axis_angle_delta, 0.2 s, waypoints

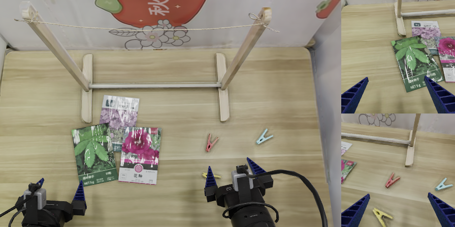R 247 -230 109, 80 11 -59, 15 -99 2, 103. L 235 223 94, 78 -11 -61, -13 -99 1, 103. Camera 215 -70 954, 21 -2 -98, -7 -100 0

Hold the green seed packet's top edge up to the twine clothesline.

right position: 0.1 0.8 -0.2; rotation: 0.03 -0.05 1.00 1.4
left position: 0.0 0.0 -0.2; rotation: -0.79 0.57 -0.24 1.8
